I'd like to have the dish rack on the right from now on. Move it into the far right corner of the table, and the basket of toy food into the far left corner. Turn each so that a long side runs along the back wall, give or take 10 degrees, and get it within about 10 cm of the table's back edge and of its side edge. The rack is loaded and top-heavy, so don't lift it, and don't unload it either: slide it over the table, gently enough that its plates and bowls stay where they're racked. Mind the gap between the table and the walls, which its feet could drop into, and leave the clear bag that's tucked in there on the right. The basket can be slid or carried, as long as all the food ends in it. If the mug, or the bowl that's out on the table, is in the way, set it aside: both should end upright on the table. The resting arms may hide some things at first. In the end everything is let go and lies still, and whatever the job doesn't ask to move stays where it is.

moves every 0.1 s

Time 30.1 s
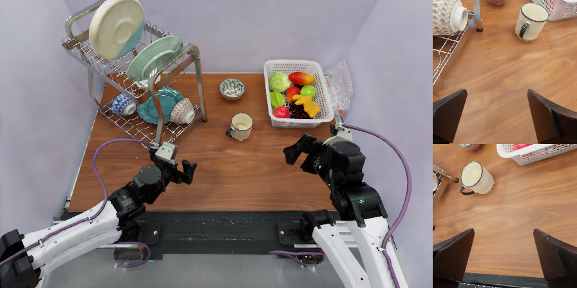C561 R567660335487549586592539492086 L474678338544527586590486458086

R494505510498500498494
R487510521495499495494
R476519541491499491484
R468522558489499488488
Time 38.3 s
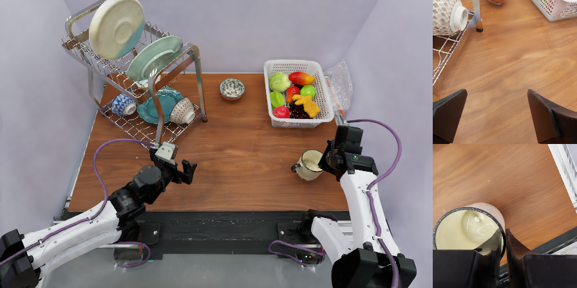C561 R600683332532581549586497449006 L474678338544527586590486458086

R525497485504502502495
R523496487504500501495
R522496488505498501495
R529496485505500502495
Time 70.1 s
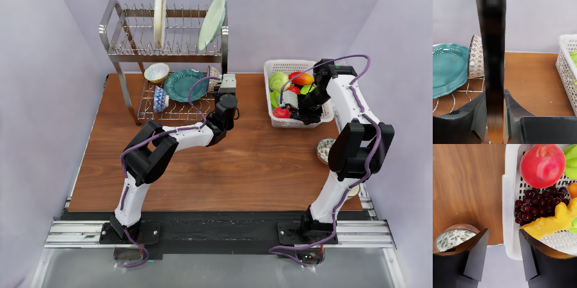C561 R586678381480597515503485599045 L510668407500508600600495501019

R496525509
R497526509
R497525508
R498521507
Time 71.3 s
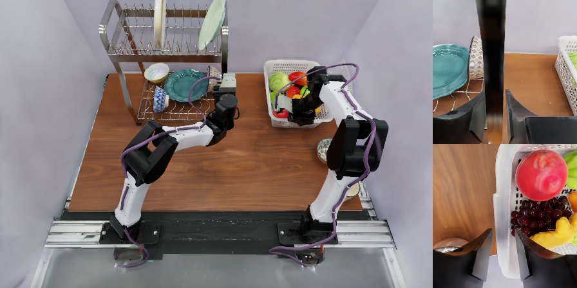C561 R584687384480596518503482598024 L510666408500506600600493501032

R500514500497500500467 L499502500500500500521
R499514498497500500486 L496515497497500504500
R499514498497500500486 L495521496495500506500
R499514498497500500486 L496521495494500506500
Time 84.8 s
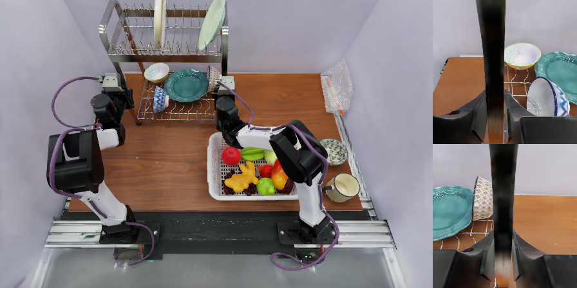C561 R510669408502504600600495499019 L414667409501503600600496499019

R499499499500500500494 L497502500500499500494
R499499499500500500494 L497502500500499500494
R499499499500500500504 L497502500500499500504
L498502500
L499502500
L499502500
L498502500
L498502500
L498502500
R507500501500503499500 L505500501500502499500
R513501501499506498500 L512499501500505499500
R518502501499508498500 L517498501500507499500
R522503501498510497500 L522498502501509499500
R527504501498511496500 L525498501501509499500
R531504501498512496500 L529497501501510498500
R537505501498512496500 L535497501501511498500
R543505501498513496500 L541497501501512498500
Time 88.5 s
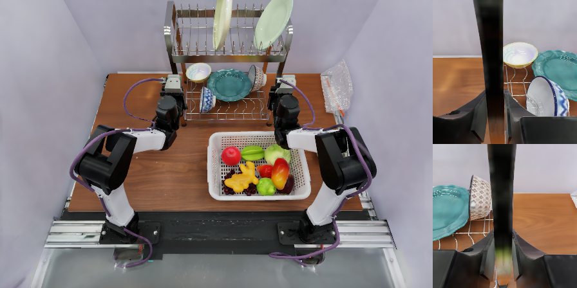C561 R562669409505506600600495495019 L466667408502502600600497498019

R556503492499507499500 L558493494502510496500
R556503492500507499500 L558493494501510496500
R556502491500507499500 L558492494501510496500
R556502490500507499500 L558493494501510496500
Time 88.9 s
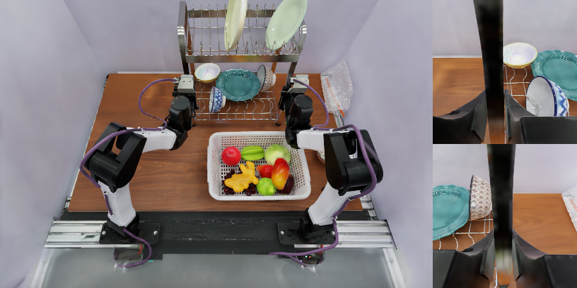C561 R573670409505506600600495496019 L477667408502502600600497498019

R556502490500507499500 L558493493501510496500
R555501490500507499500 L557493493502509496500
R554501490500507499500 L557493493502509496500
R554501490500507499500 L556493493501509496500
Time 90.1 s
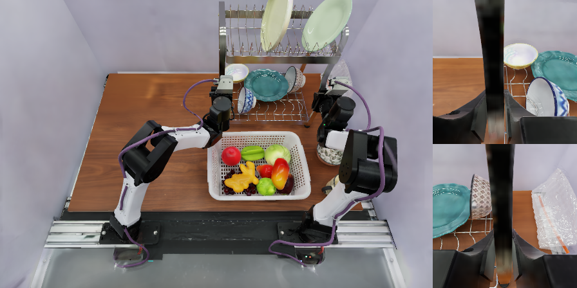C561 R605670406506507600600496495019 L509667408503501600600496497019

R549497497502506499500 L552494491501509497500
R547497497502506499500 L550494491500509497500
R544497497502506499500 L546495491500509497500
R541497497502506499500 L543495491500509497500
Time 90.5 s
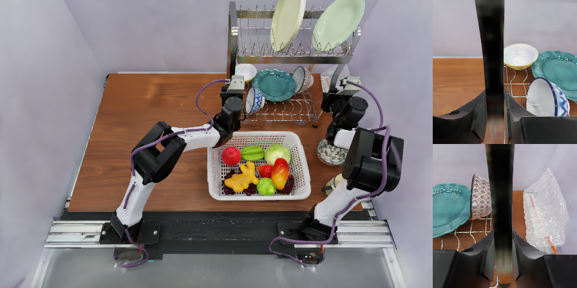C561 R613670406505507600600497495019 L518667408502501600600497498019

R536497497502506499500 L538495490500509497500
R532497497503506499500 L535495491500510497500
R524497497503505499500 L526496492500508497500
R518496498503504499500 L520496493500507498500
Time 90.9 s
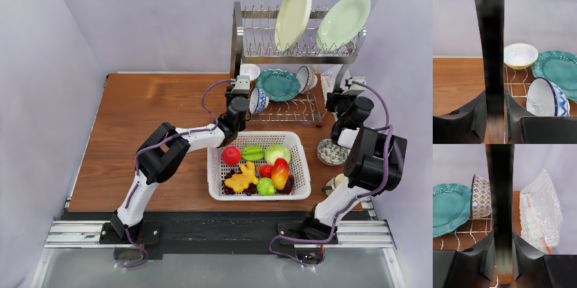C561 R617670406504507600600497496019 L521667408502502600600497498019

R514496499503503500500 L516497494500506498500
R511496499503502500500 L513498495500505499500
R508496500503501500500 L510498495500503499500
R506496500 L507499496
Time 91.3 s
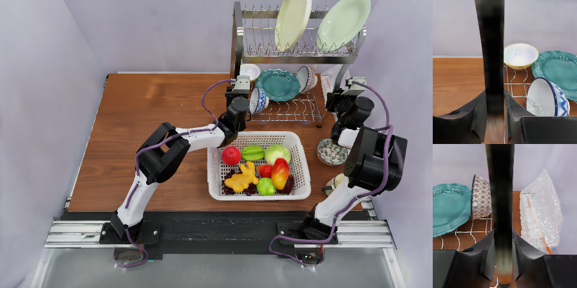C561 R617670406504507600600497496019 L521667408502502600600497498019

R506496500 L508499496
R507496500 L508499496
R507496500 L508499496
R506496500 L508499496
R506496500 L508499496
R506496500 L508499496
R506496500 L507499496
R506496500 L507499496
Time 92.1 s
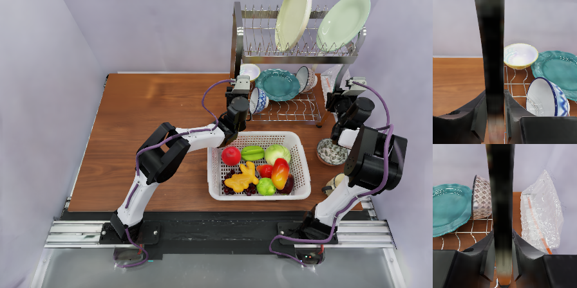C561 R617670407503506600600497497019 L521667408502502600600497498019

R506496500 L507499496
R506496500 L507499496
R506496500 L506499497
R506496499 L506499497
R506496499 L506499497
R505496499 L506499497
R505496500 L506499497
R505497499 L506499497
R505497500 L506499497
R505497499 L505499497
R505497500 L505499497
R505497499 L505499497
R504497499 L505499498
R504497500 L504499498
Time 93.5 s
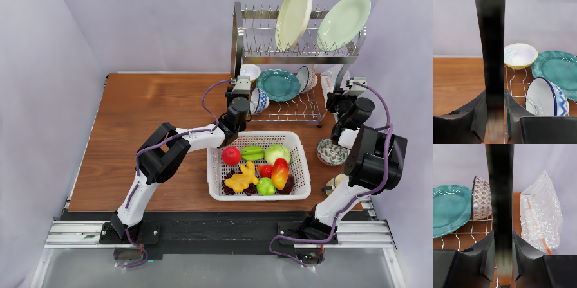C561 R617670407503505600600498497019 L522667407502502600600496498019

R503497500 L504499498
R503497500 L503499499
R502497500 L502499499
R502497500 L502499499
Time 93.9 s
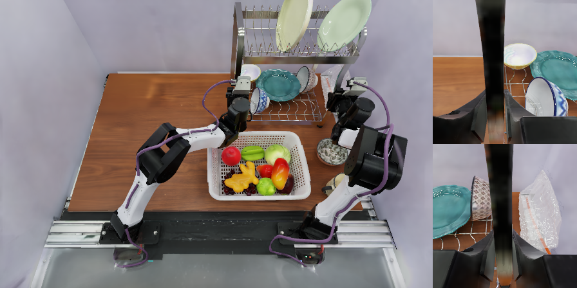C561 R618670407504505600600498496019 L522667407503502600600496497019

R501497500
R501497500
R500498500 L500500501500500500500
R499500500500500500500 L499500501
R498500500500500500525 L499500501500500500525
R499500500500500500525 L499500502500499500524
R497501500500498500520 L496500502500498501520
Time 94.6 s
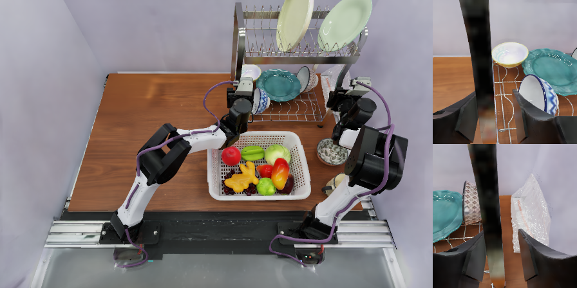C561 R622668406511502599599496489043 L526667405509502600599494491042

R486507501497493502500 L486500506500494502500
R483508501496492502500 L484500508500493502500
R483509501496492502500 L484500508500493502500
R483508501496492502500 L484500507500493502500
R483505482496492502500 L484498496500494502500
R483503464496493502500 L484497484500494502500
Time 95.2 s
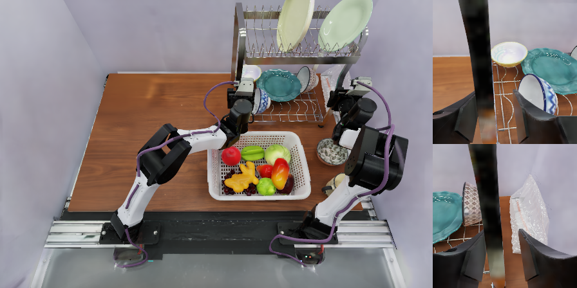C561 R622667405511502599599496489043 L526668405509502600599494491043

R483498447496493502500 L481495460499494502500
R483494440497494502500 L480487441500494500500
R485490450496494502500 L471482431494493496500
R483493459494493503500 L463482430487492492500
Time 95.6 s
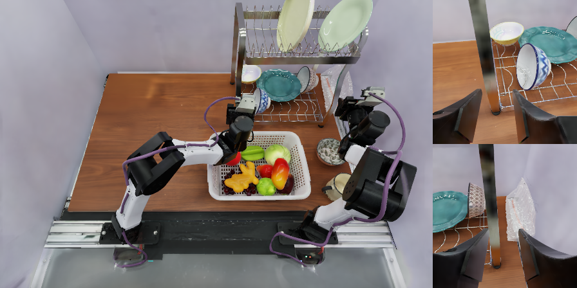C561 R622657389512497599599494488043 L525669385513509599599498487043

R482506477492492504500 L452491433480491491500
R483521487490493505500 L445506433475490493500
R484534495489493506500 L442523431471490497500
R485538497489494507500 L443536428468491501500
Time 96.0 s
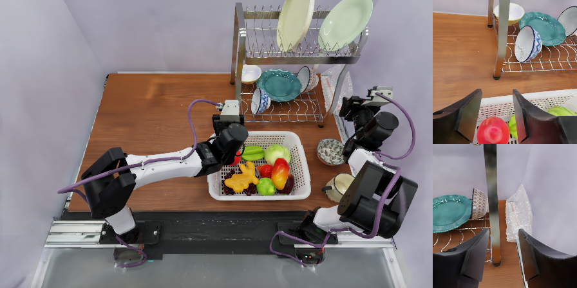C561 R621652385511496599599493489043 L515663364515528595598483490043

R486534497490494506500 L444541424467493503500
R486532497491494505500 L443540423467494503500
R488527498492495505500 L444537429470494503500
R491519500494496503500 L448532436473494503500
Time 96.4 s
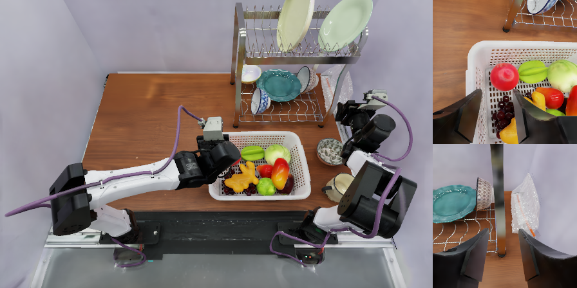C561 R619658384507502600600496493043 L504669341517554583597477494043

R495510501497498502500 L456528451478494504500
R497504501 L463525462482494505500
L472520479489494506500
L478515490494494506500
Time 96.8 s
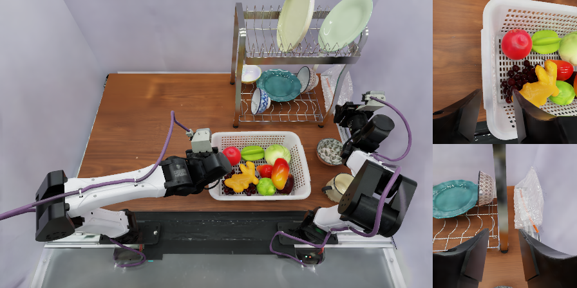C561 R618661383506505600600498494043 L497673329517567572597476500043

R500498501 L482511499498495506500
R501498501 L485508503500495506500
R501498501 L486506504502496505500
R501498501 L487506505502496505500
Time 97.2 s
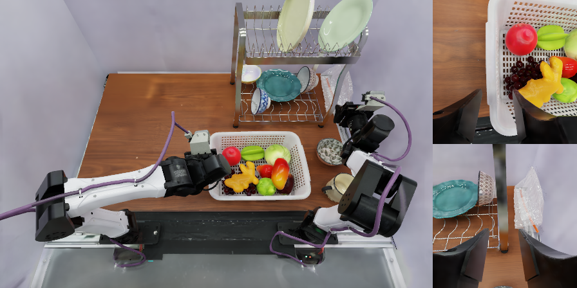C561 R618661383506505600600498494043 L496675328516570570597477501043

R501498501 L488505506503496505500
R500498500 L490502506503497504500
R500498500 L493499506503497503500
R500497500 L496499505502498502500
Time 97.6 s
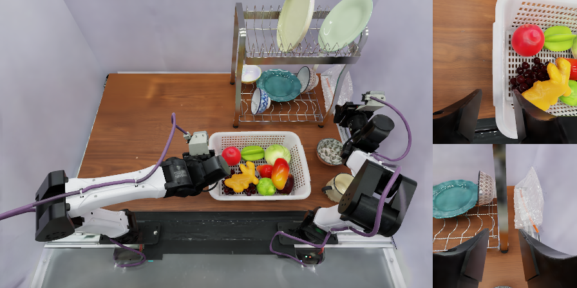C561 R618661383506505600600498494043 L494676328512569571598480503043

R500498500 L498499503
L500500502
hold
hold
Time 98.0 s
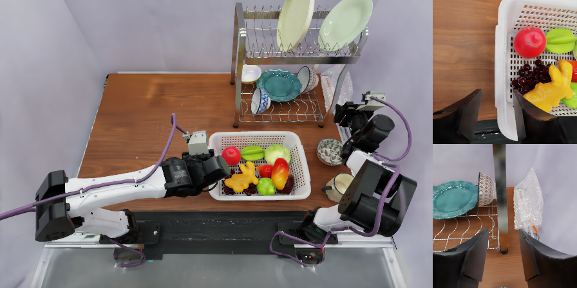C561 R618660384506504600600498494043 L493676329511569572598481503043

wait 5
L502499500
L502499500
L501498500
L502498500
L502498500
L502498500
L504509506
L506518512
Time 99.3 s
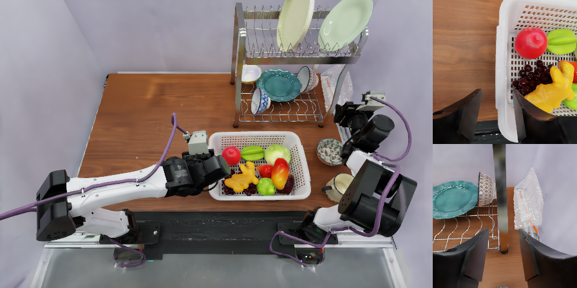C561 R618660384506504600600498494043 L493676330510569572598481505043

L506519512
L506524510
L507522507500504500500
L508521507500504499500
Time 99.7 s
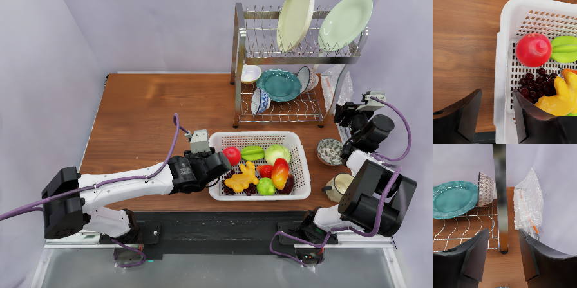C561 R618660384506504600600498494043 L494682334508568573598481507043

L507520506500504499500
L506515504499504499500
L506512502499504499500
L505512502499503500500
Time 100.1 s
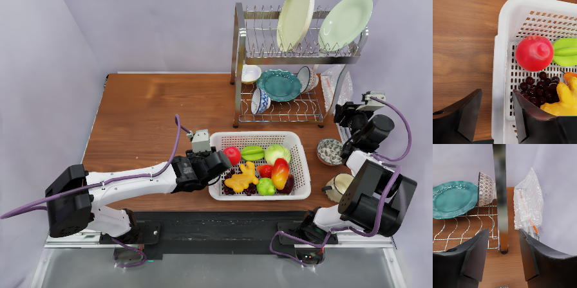C561 R618660384506504600600498494043 L495685336509568573598480506043

L504514502499503500500
L503516502499503501500
L502516502499503501500
L503512500499503501460
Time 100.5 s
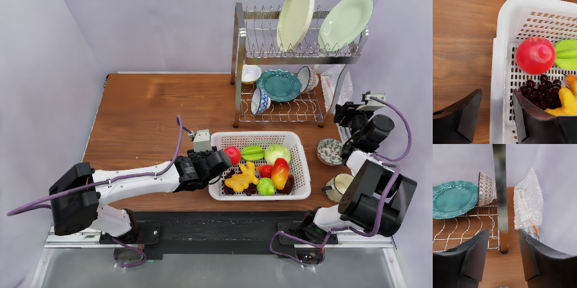C561 R618660384506504600600498494043 L496687337509568573598480506043

L502509498499504500460
L501507497499504500469
L497509496498503503486
L496508496498503503486
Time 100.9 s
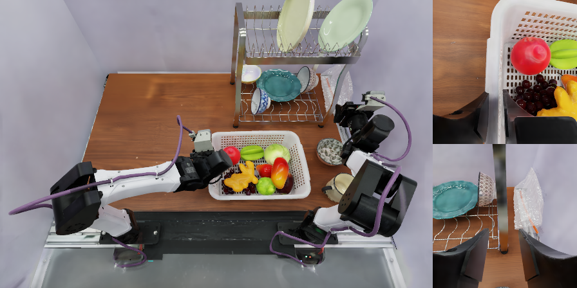C561 R618660384506504600600498494043 L497687338511567573597478506015

L496508496498503503486
L496508496498503503490
L496508496498503503490
L496508495498502503490
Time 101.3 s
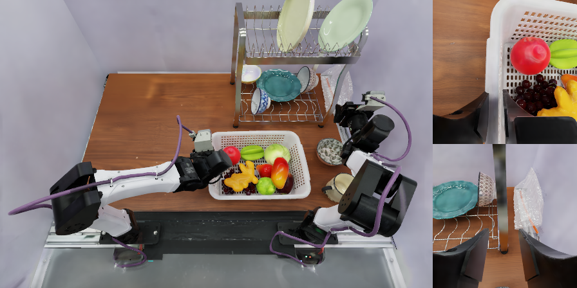C561 R618660384506504600600498494043 L497687338511567574597478505015

L496508495498502503490
L496508495498502503490
L496508495498502503490
L496508495498502503490
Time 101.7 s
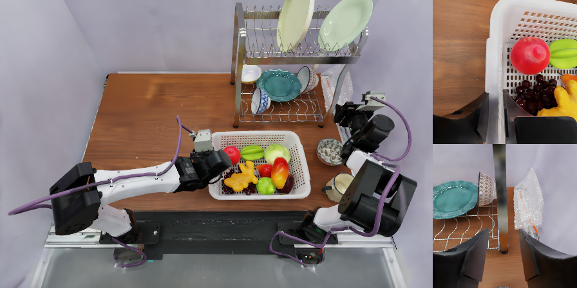C561 R618660384506504600600498494043 L497687338512567574597478504015

L496508495498502503490
L486505499498501505490
L477502502498501506490
L465502507498502506490
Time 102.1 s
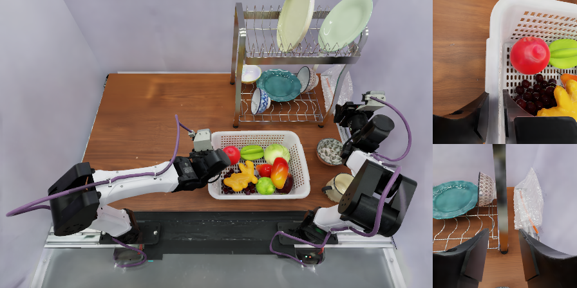C561 R618660384506504600600498494043 L496687339513567573597477504015

L453503511498503506490
L446503514499504507490
L446502516500506507490
L455502513500507506490
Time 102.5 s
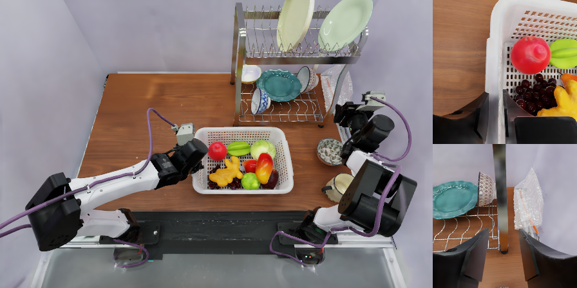C561 R618660384506504600600498494043 L482688344513568572597477503015

L457502513500508506490
L458502514500509506490
L461502513500509505490
L459501514501509505490
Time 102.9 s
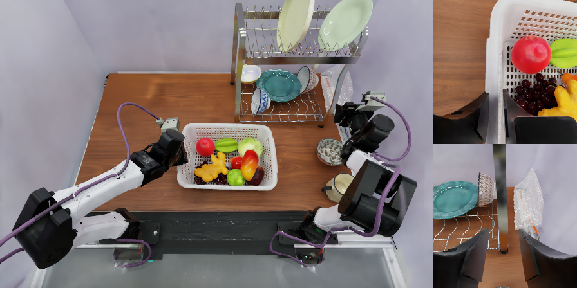C561 R618660384506504600600498494043 L469688349516568571597478500015

L460501514501510505490
L463500513501509505490
L462500515501509505490
L462500516501510504490
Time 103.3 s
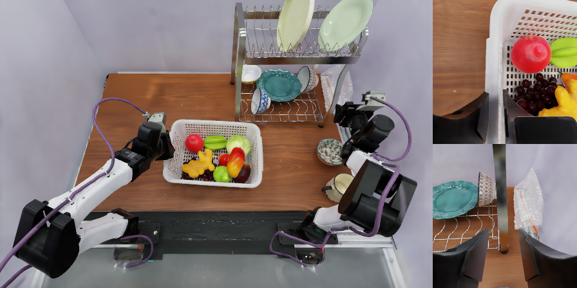C561 R618660384506504600600498494043 L457688354519569570597478496015

L464499516502509504490
L463499519502509504490
L465498521502509504490
L466498522502509504490
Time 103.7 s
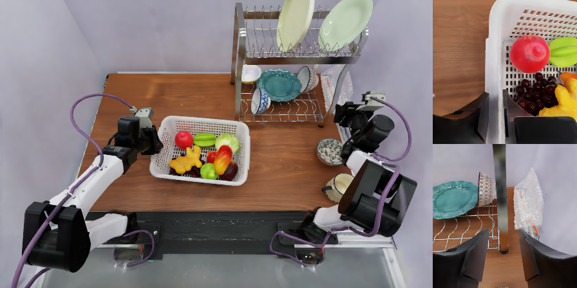C561 R618660384506504600600498494043 L446688359523568569597477490015

L462497524502507505490
L461497525502506505490
L462496525502505505490
L461496528502504505490
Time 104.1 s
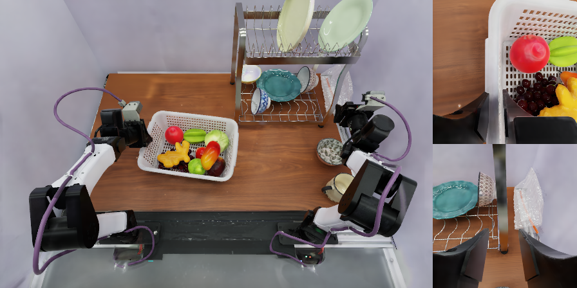C561 R618660384506504600600498494043 L436688366526568568596477486015

L460495529502503505490
L462495529502503505490
L460495531502501505490
L460495533502500505490
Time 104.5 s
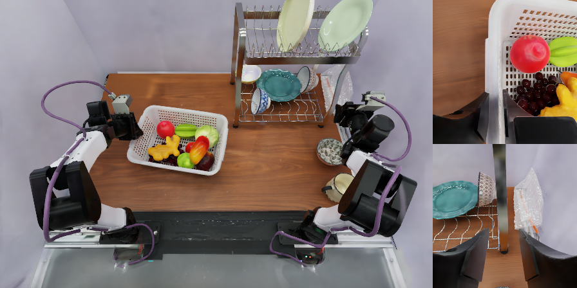C561 R618660384506504600600498494043 L426688373528568568596477484015

L463494532502500505490
L462494535503498505490
L462494536503498505490
L466493534503497505490
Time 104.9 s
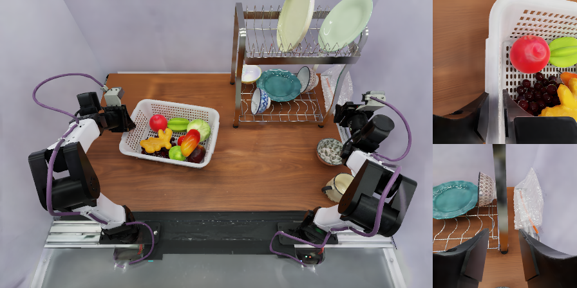C561 R618660384506504600600498494043 L417688382528568568596477484015

L464493538503496505490
L463493540503495504490
L466493537502495504490
L464493539503494504490
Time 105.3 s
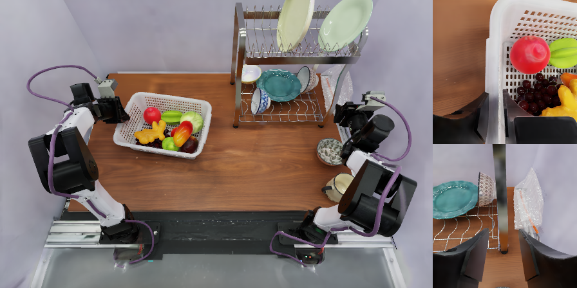C561 R618660384506504600600498494043 L409688392527568568596477486015

L464493539502493504490
L469493535502494504490
L466492538502493504490
L465492539502492504490
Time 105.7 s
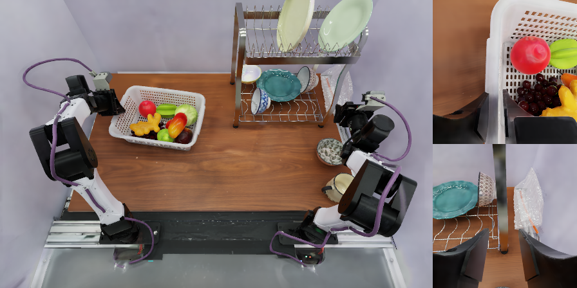C561 R618660384506504600600498494043 L403688401525568569596477488015

L468492535502492504490
L466492538502491504490
L465492538502490504490
L468492535502490504490
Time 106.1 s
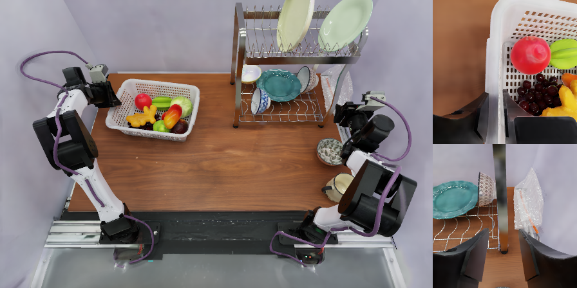C561 R618660384506504600600498494043 L397688411523568570597477490015

L466492537502489504490
L467492534501489503490
L467492535501490503490
L473492525501490503490
